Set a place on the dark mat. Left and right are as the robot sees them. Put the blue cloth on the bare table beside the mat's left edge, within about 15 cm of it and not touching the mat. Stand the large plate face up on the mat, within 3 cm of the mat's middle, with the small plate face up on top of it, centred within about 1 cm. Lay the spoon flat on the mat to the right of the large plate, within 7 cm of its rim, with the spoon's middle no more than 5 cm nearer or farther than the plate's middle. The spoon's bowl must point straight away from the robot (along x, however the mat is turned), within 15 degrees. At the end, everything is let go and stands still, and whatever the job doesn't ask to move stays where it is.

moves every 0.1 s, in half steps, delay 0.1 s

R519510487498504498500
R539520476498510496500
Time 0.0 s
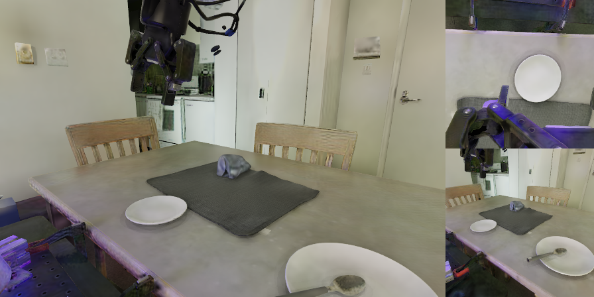C513 R468507362475597503426479564088e398401287

R562532462496516494500
R575540451496518494500
R581546447494520494500
R583546447494518494500
R585546449494518492500
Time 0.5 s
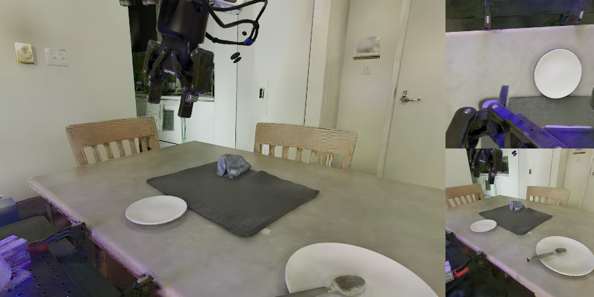C513 R479513354479598504433482572088e401399291

R585542449494518492500
R587540448494516492500
R589538448494516494500
R591538448492516495500
R593538448492516495500
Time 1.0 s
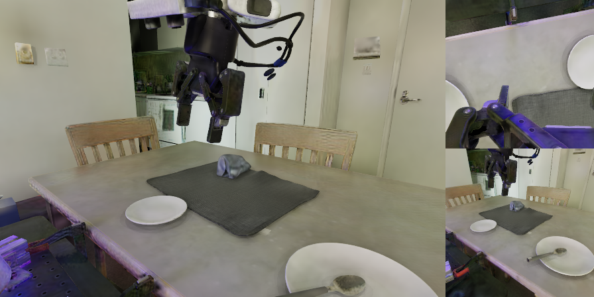C513 R492521345483598504443486581088e409397298

R595540446492516493500
R595540446492516493500
R595542444492516493500
R593542444492516495500
R593542444492516495500
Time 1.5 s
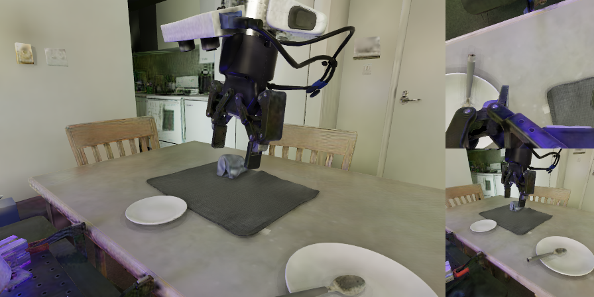C513 R507530335488599502453492588088e421396306

R593542446492518495500
R595542448494518494500
R589540452496518494500
R572530465496512496500
R564526472498510496500
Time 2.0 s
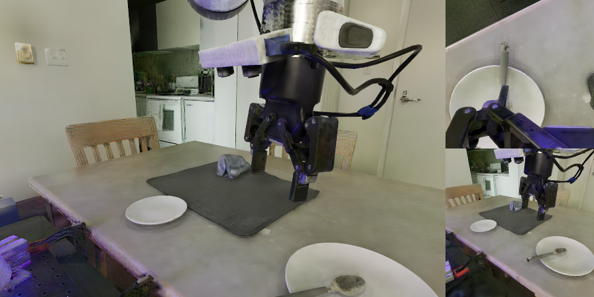C513 R519536327491600499462497593088e432397312

R557522476498510496500
R555518479500510496500
R549516479500508496500
R541512483500506498500
R535510486
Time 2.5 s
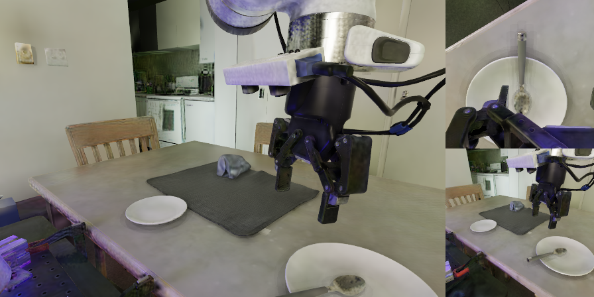C513 R526540323492600498468499595088e439399316

R533508488500504498500
R531506488
R531506488500504496500
R531506488
R529506490
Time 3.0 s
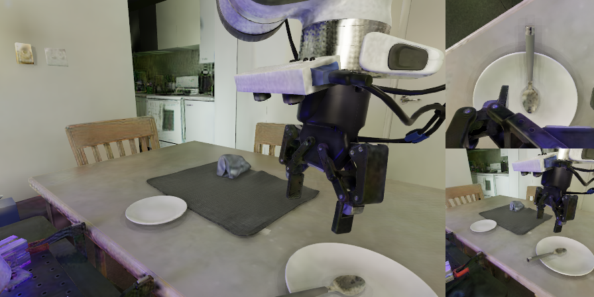C513 R529541321493600497470501595088e442401318

R526504492
R522502495
R518500497
R516498497
R514496499
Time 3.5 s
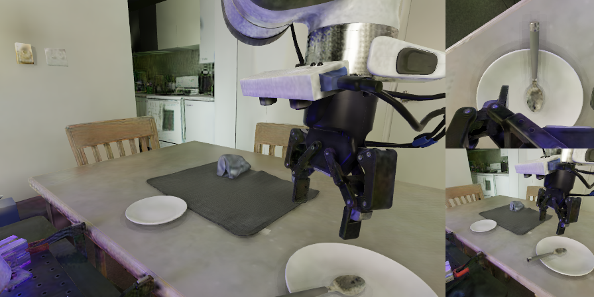C513 R531542320493600497470501595088e444401319

R512496497
R508498498
R504500500
hold
hold
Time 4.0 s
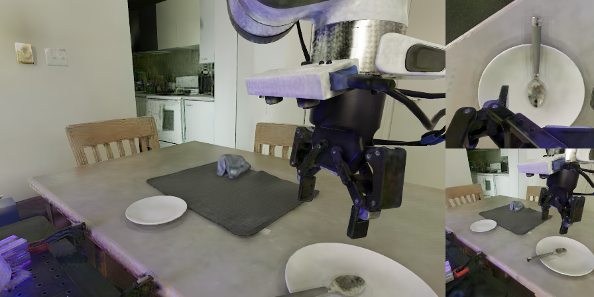C513 R533542320494600498470500595088e444402319

hold
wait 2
R500524500500498500460
R500548498500496500460
R500574494500492500460
R498594492500490500460
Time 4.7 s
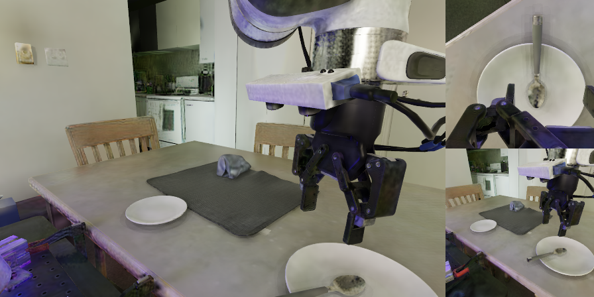C513 R533546320495600498469500595067e448404321

R496604492498490500460
R494606494498492502468
R494590498498494502477
R496574500500498500487
R502554502
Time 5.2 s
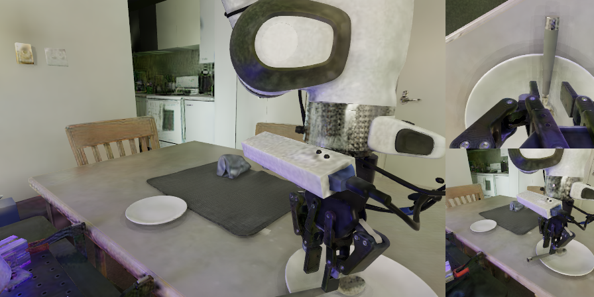C513 R531564318494600497465501594026e459410327

R504538504
R504522504
R504510506
R504502506
R502498508
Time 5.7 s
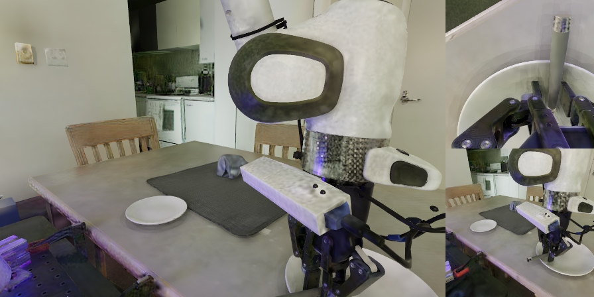C513 R532568318494600497465501594027e463413328

R502498508
R500498506
R498498504502500500474
R498498502500500500474
R498498500500500500477
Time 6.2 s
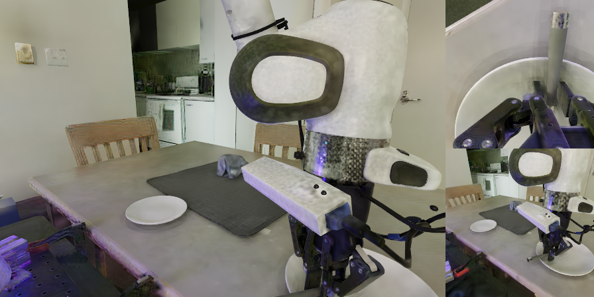C513 R532569318494600498465500594015e463413328

R498498500500500500486
R498498500500500500490
R498498500500500500490
R500476502500500500490
R500456502
R502432502
R498416500
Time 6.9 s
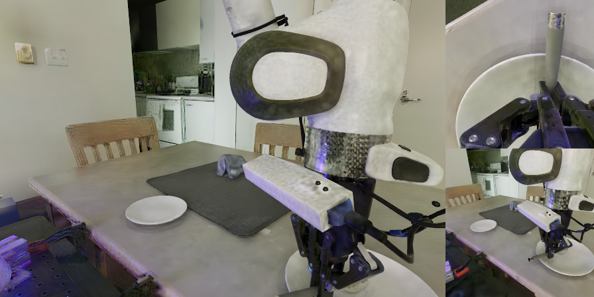C513 R534564319496600498464500593010e460412327

R490430499
R484452497
R478476495498502506490
R476492494496502506490
R476498494494502506490
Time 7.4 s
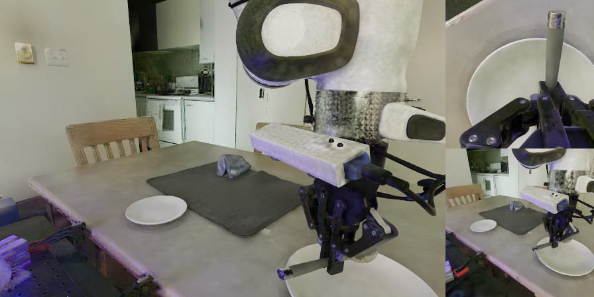C513 R535557320497600500464499593010e456408325

R478498493494502506490
R484496495496502504490
R490494499
R496494498
R498494498
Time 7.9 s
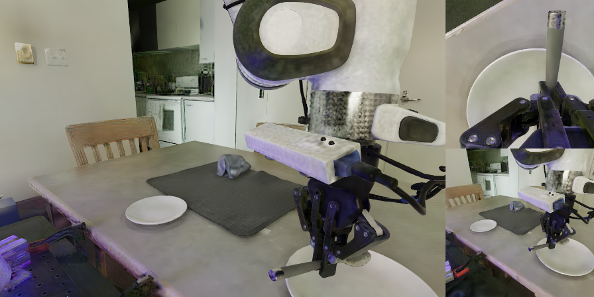C513 R533557319494600498465500594010e455408325

hold
hold
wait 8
R502504526500496500490
R501504550500492498490
R501506574502488498490
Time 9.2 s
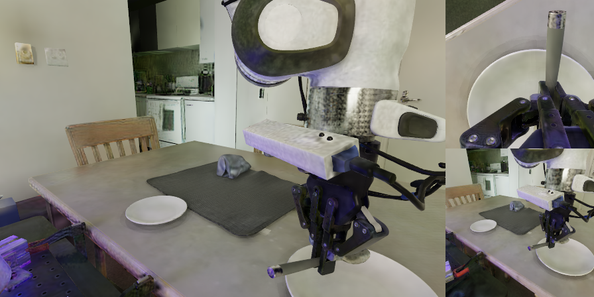C513 R532557321494600498464500593010e454407325

R502506590502486498490
R504506594502486496490
R508506594502486494490
R512506593502488494490
R514506593503488492490
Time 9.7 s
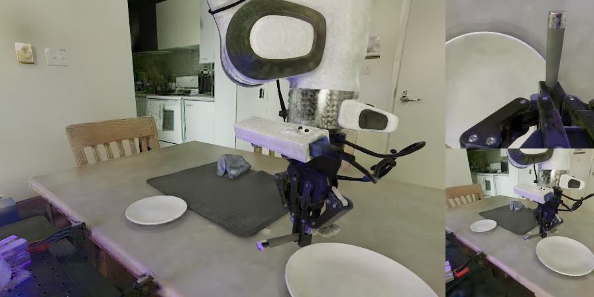C513 R530557338495600499455499589010e453407329

R518508591501488492490
R518510591501488492490
R518512593502486494490
R520516593502486494490
R520518595502486494490
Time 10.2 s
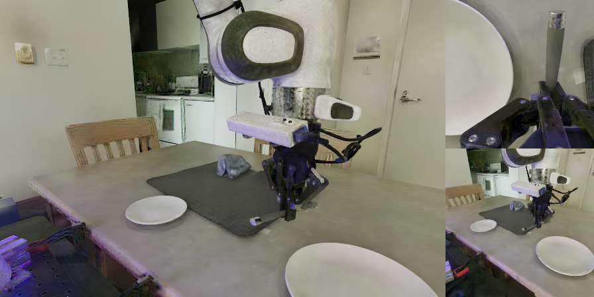C513 R529556355497600500447498585010e452408334

R522520595502488494490
R522520595502488494490
R522520597501488492490
R520520597501488492490
R520520599502486494490
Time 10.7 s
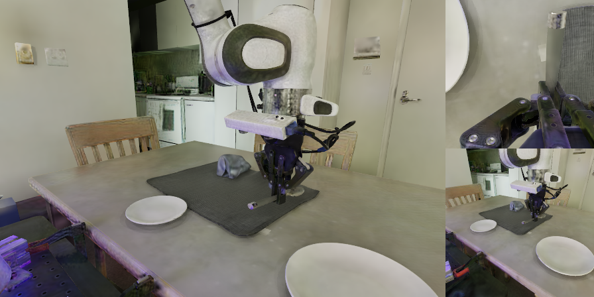C513 R529557372499600501439498579010e452410339

R518520599502486494490
R520520599502486494490
R520522599502488494490
R518522599502488494490
R518534593502486496490
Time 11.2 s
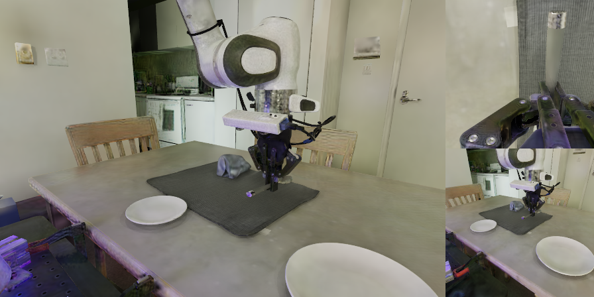C513 R529558389502600502432499573010e453414345

R517542583502486496490
R518546565502488496490
R519552545502490496490
R520552531504492496490
R519550523504492496490
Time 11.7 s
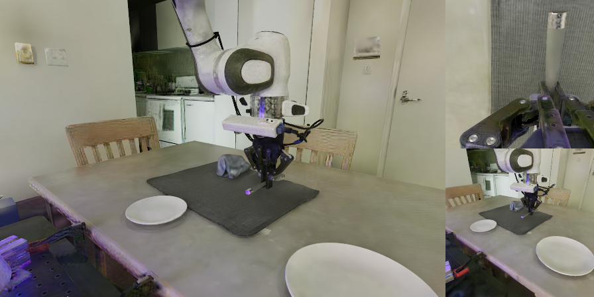C513 R529562399502600503427500569010e455418350

R519546519504492496490
R519540517504492498490
R519532517504494498490
R519530515504496498490
R517530515504496498490
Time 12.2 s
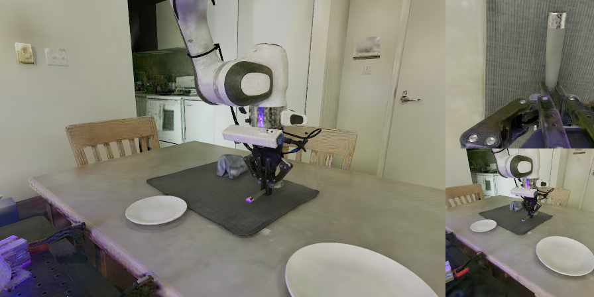C513 R529567400503600503426501567010e457421353

R517534513504496498490
R515532513504496498490
R515528513506496498490
R515522513506496498490
R515518513506498498490
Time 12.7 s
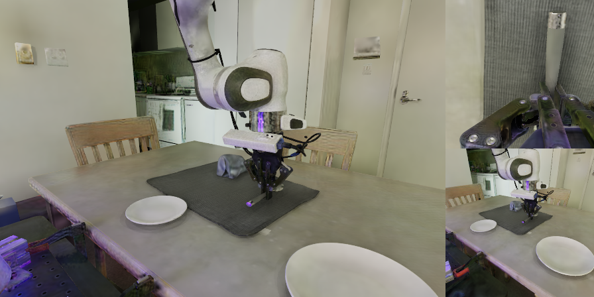C513 R529570400504600503425501567010e458423353

R515516511
R515514511
R513514509
R508512507502498500516
R504508506502500502516
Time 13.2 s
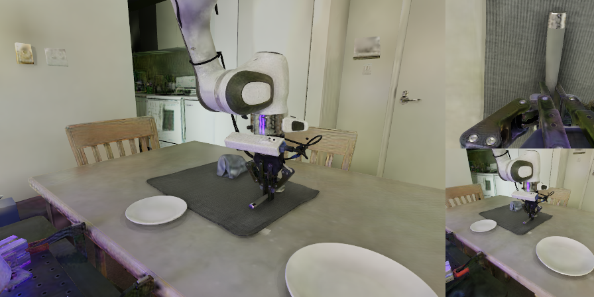C513 R531571401505600504425501566010e459424354

R500504506500500502516
R496504502500500502508
R494504500
R494504498
R494504498
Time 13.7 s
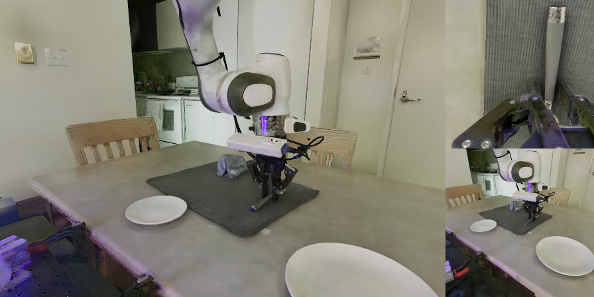C513 R532571402504600505425500566027e460424354

R494504498
R494504498
R494502498
R494502498
R494502498
R494502498
R494502498
R494502498
R494502498
R494502498
R496502498
R496502498
R496502498
R496502498
R496502498
R496502498
R496502498
R496474498498498500500
R496446498498496500500
R489416513498488500500
R488386527498480498500
R485382543498478496540
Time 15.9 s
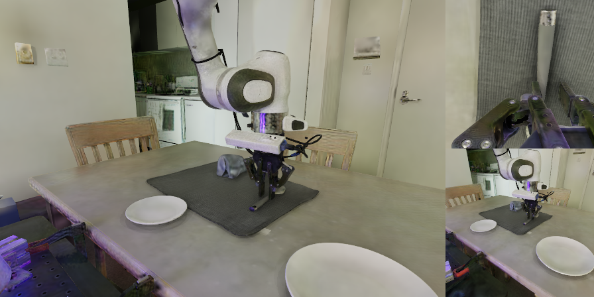C513 R529567405501600504422498563027e458422353

R481390553498478494540
R478410558498480494540
R476426558496482494540
R478436560496484494540
R480438561496484494533
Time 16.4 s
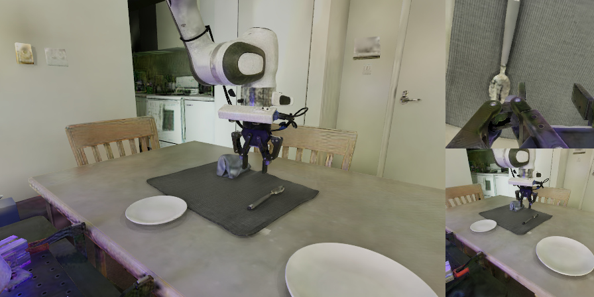C513 R520555419499600504413497550068e451418353

R482438563498486494525
R482436565498486492516
R484434565498488492507
R484434565496488492500
R484434565496488492500
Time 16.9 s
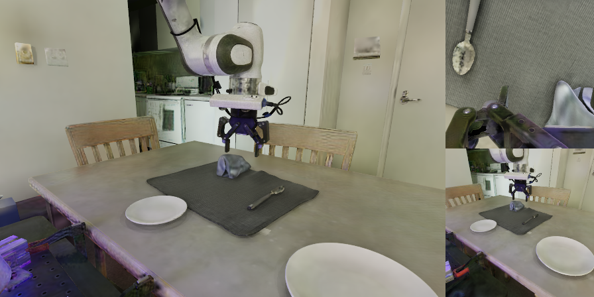C513 R513549431497600503409496541089e448418356

R486436567496488492500
R499448546498492492500
R503454542498494492500
R508458536498494492500
R508460538497494490500
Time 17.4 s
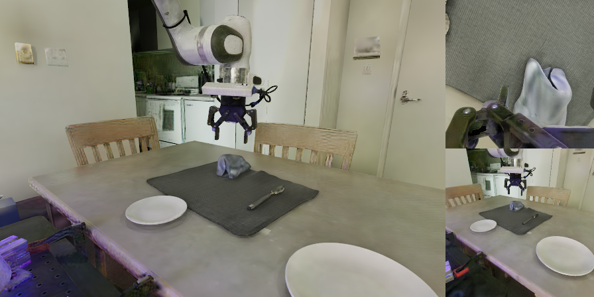C513 R506543441496600502406496533089e446418358

R514466529497496490500
R514468527497496490500
R517470523497498490500
R517470521497498490500
R519470519497500490500
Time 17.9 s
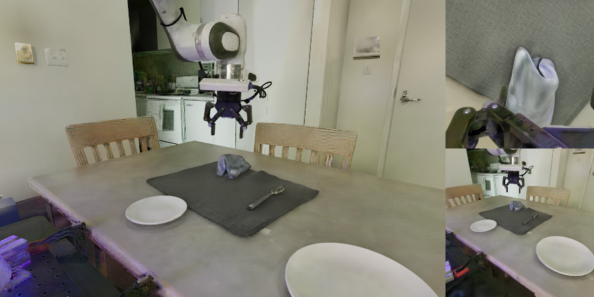C513 R504541446496600501404496529089e445419359

R519470519497500490500
R519470519497500490500
R519470519497500490500
R521470515497500490500
R523474511499502490500
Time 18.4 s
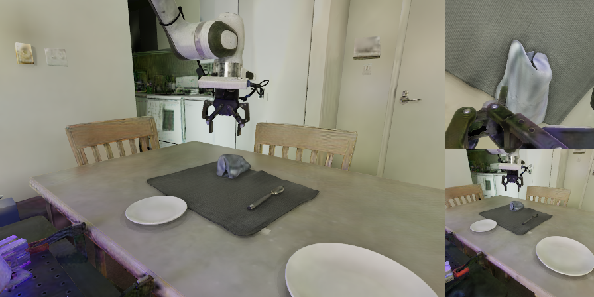C513 R502539450495600500404496527089e445419360

R526476506499502490500
R526476502499504490500
R528476500499504490500
R528476500499504490500
R524478500500504492500
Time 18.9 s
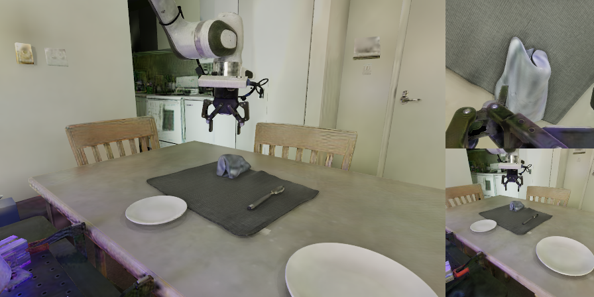C513 R503538451498600500404498527089e445420360

R516484497500502494500
R510490495
R504494494
R500496494
R498496494
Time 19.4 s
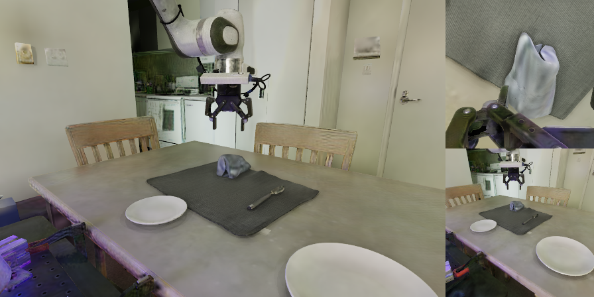C513 R506537451500600500404500528089e445420360

R496498496
R496498496
R496500496
R496500496
R496502496
R496502496
R496502496
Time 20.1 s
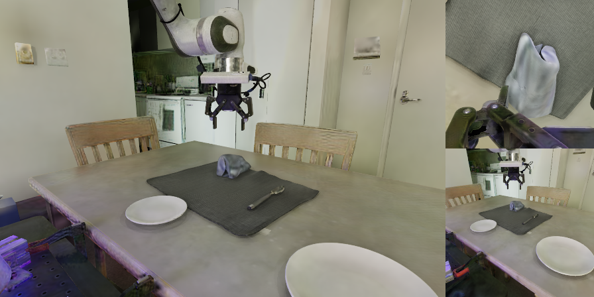C513 R505536450500600500404500528089e445419360

hold
hold
hold
hold
hold
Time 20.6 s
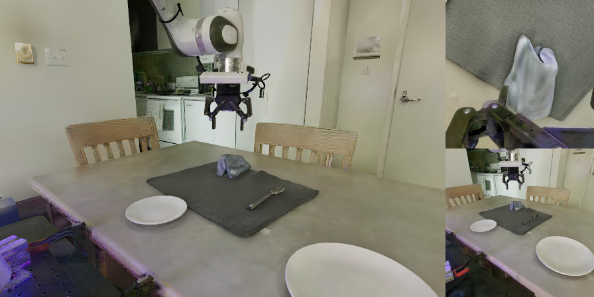C513 R505536450500600500404500528089e445420360

hold
R502522504500504500500
R504546508500508500500
R505570512500514500500
R507590518502516498500
R509602521502516498500
R509606521502514500500
R509602521502510500500
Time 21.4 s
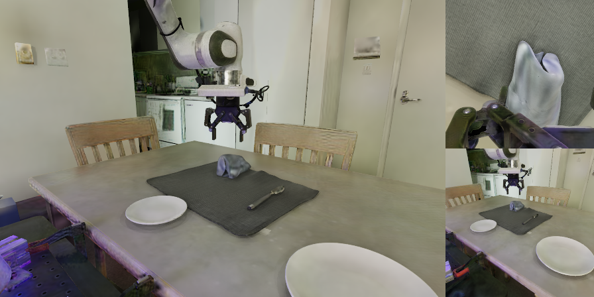C513 R505551449500600498406501535089e447424364

R509596521504508500500
R509582523504506500500
R510570525504506502500
R510560525504504502500
R510554527504504502500
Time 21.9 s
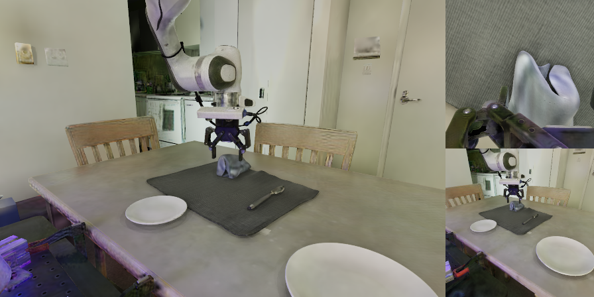C513 R505562448501600498407501536089e449430368

R510540527504504502500
R510528527504504502500
R510520527506504502500
R508514526506504502500
R507514524506504502500
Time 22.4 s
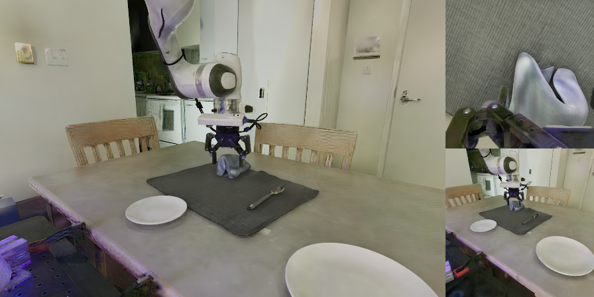C513 R505566449501600498407502536089e450433370

R507514524504504502500
R505514520504504502460
R505512516502504502460
R503510510502502502460
R500504504500500500460
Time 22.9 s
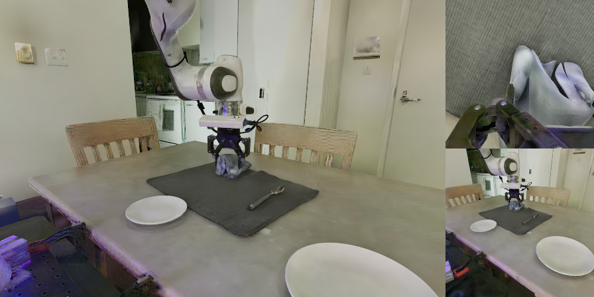C513 R506567452500600500407500538068e450434371

R498500500500500500460
R498498498500500500460
R498498496500500500460
R498496496500500500460
R498474496500500500460
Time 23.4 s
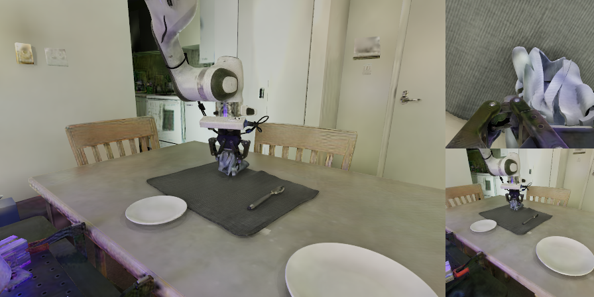C513 R506568452500600500407500538056e451435371

R498450496500500500460
R498424496
R496404494
R491418489
R489442483
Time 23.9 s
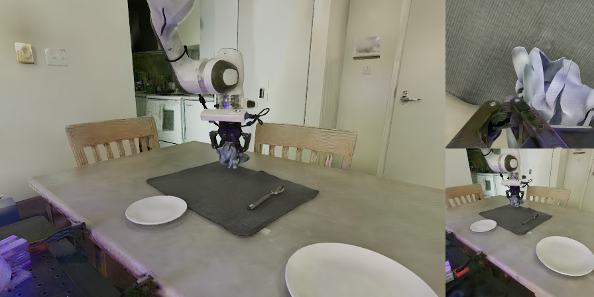C513 R507559455501600502407500538056e450432370

R489468479
R489488477494500502490
R486494475494500502490
R489494477494500502490
R491490481
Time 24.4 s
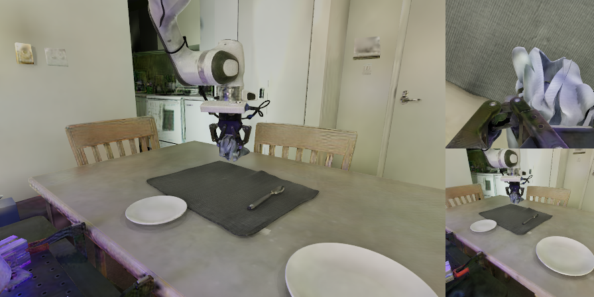C513 R507556454500600501407500538056e449429368

R495488486
R497488490
R500492494
R502498496
hold
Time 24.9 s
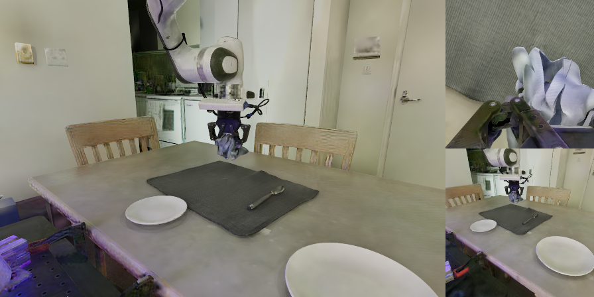C513 R505554452499600500408499538056e448428367

R504504500
R504504502
R504502502
R504502504
R502502504
